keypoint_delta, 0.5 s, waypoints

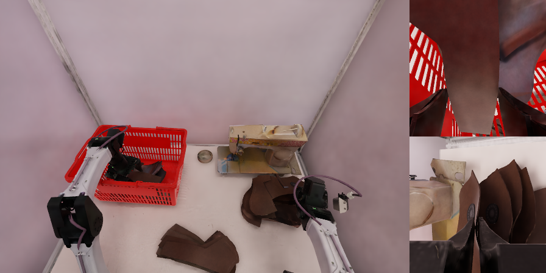R 411 724 402, 57 56 60, 5 70 -71, 3. L -314 724 476, 0 98 18, 30 -17 94, 57. Camera 878, 0 71 71, 100 0 0

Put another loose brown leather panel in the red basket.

R500500500500503497500497504 L502502504484502489494497518
